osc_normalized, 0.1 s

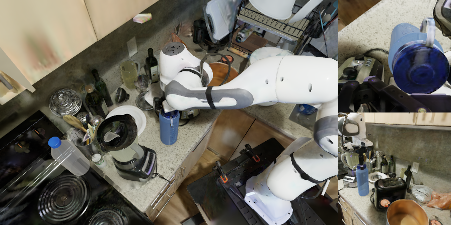R 452 230 264, 1 1 -100, 19 98 1, 88. Camera 7 495 1032, 48 -27 -84, -50 -87 0

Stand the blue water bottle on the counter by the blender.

[0.001, 0.000, 0.011, 0.000, 0.000, 0.000, -1.00]
